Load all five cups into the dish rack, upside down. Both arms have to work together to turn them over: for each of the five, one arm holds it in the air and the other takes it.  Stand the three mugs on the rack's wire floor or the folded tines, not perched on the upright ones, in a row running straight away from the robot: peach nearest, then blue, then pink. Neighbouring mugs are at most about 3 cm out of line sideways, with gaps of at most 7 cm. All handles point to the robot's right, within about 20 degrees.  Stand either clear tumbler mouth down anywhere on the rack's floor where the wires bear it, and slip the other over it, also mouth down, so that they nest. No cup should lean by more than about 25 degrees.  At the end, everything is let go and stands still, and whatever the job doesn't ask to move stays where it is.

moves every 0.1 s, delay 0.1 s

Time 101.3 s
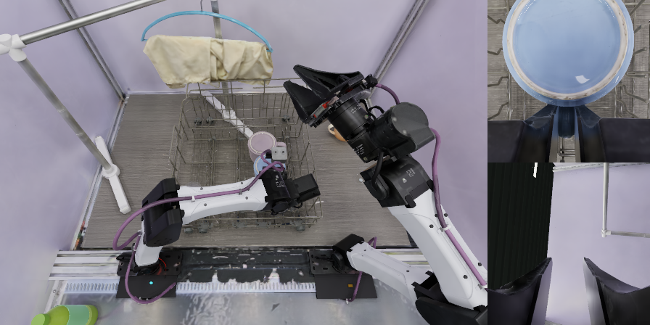C560 R520574344441473576468594508037 L516682338496567574600505501015

L496526499500500504490
L496521499500500504490
L496517499500500504490
L496515499500500504490
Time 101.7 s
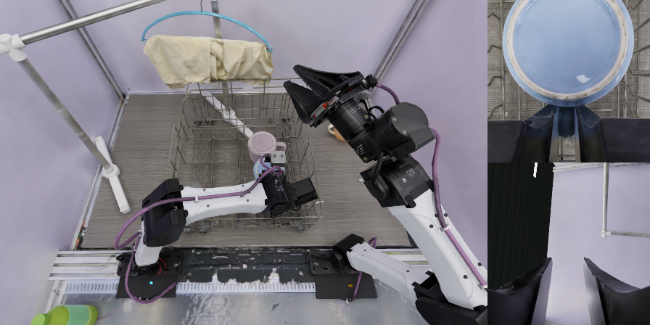C560 R520574344441473576468594508037 L516685338497567574600504501015

L495515499499500505490
L494515499499500505523
L494514499499500505523
L492514498499499506521
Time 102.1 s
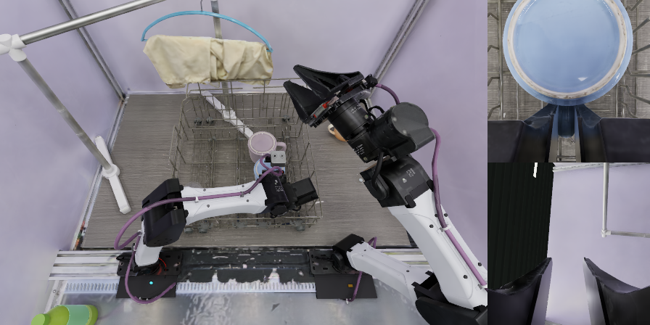C560 R520574344441473576468594508037 L517684339497565576600503502035

L490517494496499507500
L489509483495499507500
L488502473494499508500
L495489463492502504500
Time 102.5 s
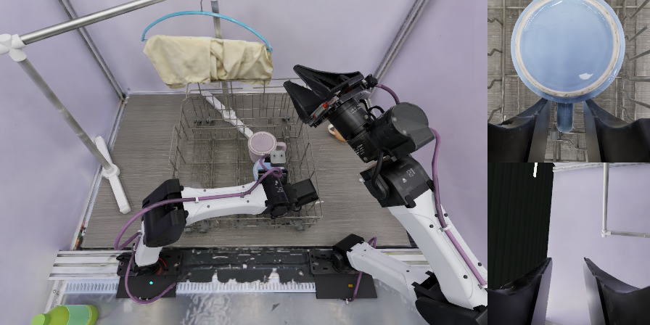C560 R520574344441473576468594508037 L515684338494564577600505503037

L506475459490505499500
L514459482488509487500
L517446504485511477500
L512438528485512471500
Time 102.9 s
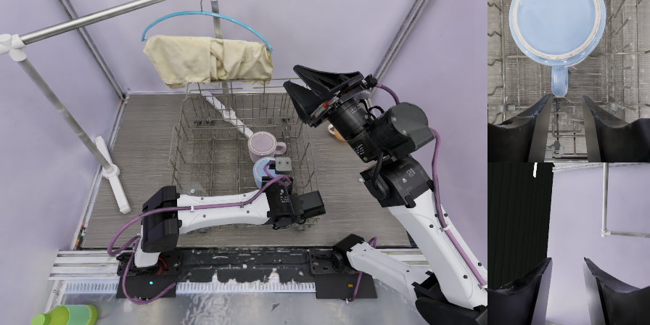C560 R520574344441473576468594508037 L519674331504566575600497497037

L510435543487513469500
L509442546491515471500
L512450542493518473500
R500502500500501499500 L514454537496520474500
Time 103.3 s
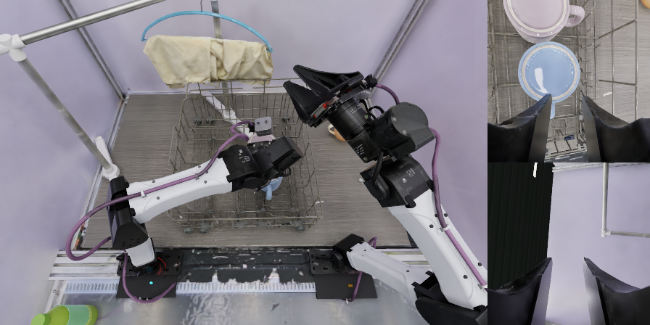C560 R520574344441473576468594508037 L516653349525565572594467497037

R500504501499501498500 L513453535498520474500
R495518500497502491500 L511451531501520475500
R491532499495502484500 L510450528503519475500
R486547495494501476500 L509451524504519477500
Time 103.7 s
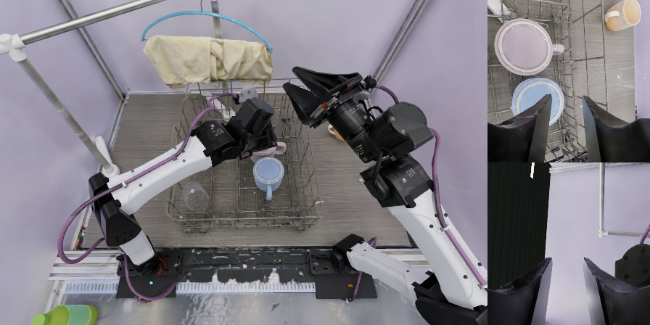C560 R519577344440478577472596506037 L514643364541558570586449492037

R484557492493501470500 L509453521505518478500
R485563488493500466506 L506459517505516482500
R487568487493499464506 L504463515506514484500
R491568486494499463506 L507469506505513488500
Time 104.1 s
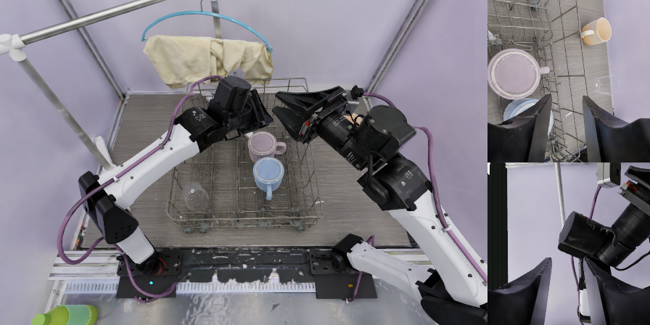C560 R513594341435502576499600497042 L511636373551549570577438487037

R494567486495498463500 L510473499504512491500
R497566487495498463500 L512479493503512493500
R499566488495497462500 L513481492503511494500
R502565488495497462505 L512483492502511494500
